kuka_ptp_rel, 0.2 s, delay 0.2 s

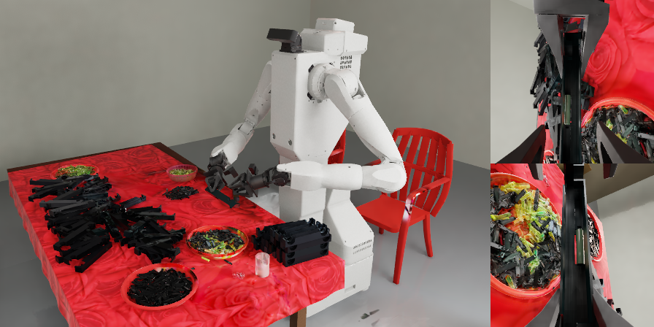R joints -4 -36 37 108 36 5 21, 502 4 169, 55 77 -32, 53 -2 85, 22. L joints -11 42 -23 -122 -37 0 25, 454 85 200, 63 -67 -38, -53 -1 -85, 42. Camera 1347 1508 926, -52 -78 -34, -83 56 0

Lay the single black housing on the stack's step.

R: GRIP(0.0)
L: PTP_REL {A1 1.22, A2 -0.78, A3 -1.01, A4 1.20, A5 -0.43, A6 -0.08, A7 -0.04}
L: GRIP(42.1)
